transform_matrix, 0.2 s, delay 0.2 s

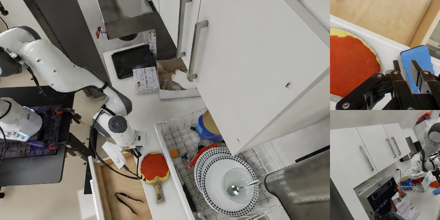R 574 -199 68, 4 -3 -100, -61 79 -5, 22. Camera 706 -511 1120, 4 45 -89, 100 -8 0
matrix: -0.791 -0.611 0.042 0.574 -0.612 0.790 -0.029 -0.199 -0.016 -0.048 -0.999 0.068; gripper: 0.022

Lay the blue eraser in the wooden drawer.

matrix: -0.621 -0.784 0.017 0.575 -0.784 0.621 0.008 -0.162 -0.017 -0.008 -1.000 0.084
